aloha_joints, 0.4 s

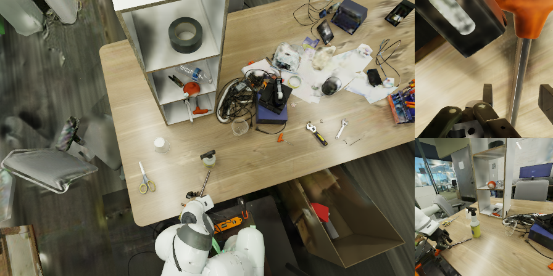R joints 70 30 -20 -166 40 200 51, 307 111 31, 29 -23 -93, 59 81 -2, 42. Camera 239 118 1427, 26 -8 -96, -25 -97 2
[1.222, 0.523, -0.344, -2.899, 0.699, 3.487, 0.886, 0.53]

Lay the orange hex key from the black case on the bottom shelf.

[1.145, 0.579, -0.270, -2.888, 0.649, 3.557, 0.942, 0.52]
